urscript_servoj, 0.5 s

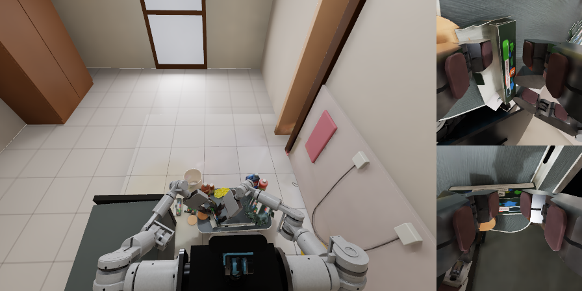R joints 146 -96 15 47 78 -66 -64, 458 17 54, -15 43 -89, -96 -29 2, 43. L joints -118 -95 118 -56 -45 73 -31, 524 58 41, -7 -60 -80, 21 -79 57, 57. Camera -86 66 1549, 65 -3 -76, -3 -100 2
servoj([2.5466, -1.6777, 0.2538, 0.8173, 1.3578, -1.1465, -1.1217]) # right
rq_move(147) # right
servoj([-2.0570, -1.6639, 2.0635, -0.9802, -0.7901, 1.2667, -0.5426]) # left
rq_move(113) # left

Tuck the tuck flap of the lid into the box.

servoj([2.5475, -1.6840, 0.2536, 0.8016, 1.3641, -1.1453, -1.1418]) # right
rq_move(148) # right
servoj([-2.0649, -1.6558, 2.1054, -0.9648, -0.8184, 1.2375, -0.5448]) # left
rq_move(115) # left
